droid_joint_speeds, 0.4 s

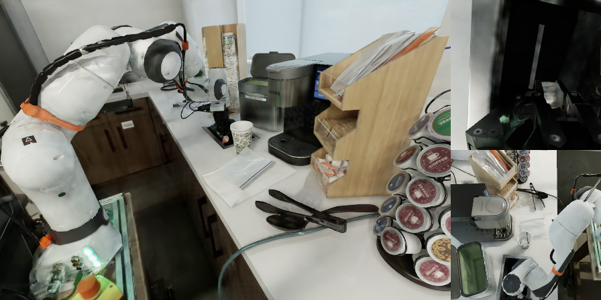R joints 16 49 22 -85 -24 128 127, 592 387 258, -2 -4 -100, 99 16 -2, 22. Camera 199 -551 762, 34 80 -49, 90 -43 -10

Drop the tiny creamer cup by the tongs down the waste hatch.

[0.01, 0.00, -0.01, 0.01, 0.02, -0.01, 0.00, 1.00]
